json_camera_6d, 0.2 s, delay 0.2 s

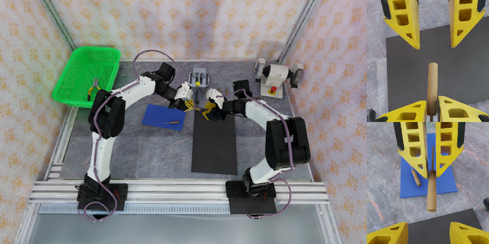R 100 -52 940, -80 7 59, 30 -81 50, 31. L 34 -70 956, 82 46 35, -30 86 -42, 6. Camera 928, -1 -49 -87
{"right": {"position": [0.100, -0.052, 0.940], "rotation": [-0.516, -0.577, -0.633, 0.297, -0.814, 0.500], "gripper": 0.031}, "left": {"position": [0.034, -0.070, 0.956], "rotation": [0.493, -0.243, -0.835, -0.296, 0.856, -0.424], "gripper": 0.006}}

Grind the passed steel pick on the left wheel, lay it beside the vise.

{"right": {"position": [0.100, -0.052, 0.940], "rotation": [-0.516, -0.577, -0.633, 0.297, -0.813, 0.500], "gripper": 0.032}, "left": {"position": [0.033, -0.071, 0.954], "rotation": [0.491, -0.240, -0.837, -0.296, 0.858, -0.420], "gripper": 0.000}}
